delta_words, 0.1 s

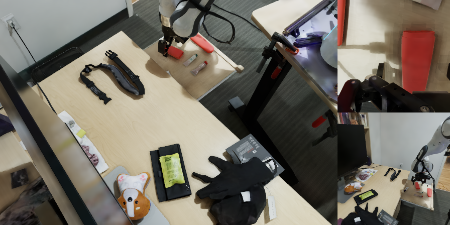R 6 884 748, 0 100 0, -57 0 -82, 87. Camera 832, 0 89 45, 100 0 0

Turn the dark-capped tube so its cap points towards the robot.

R up 3 tipaway 0 close 1
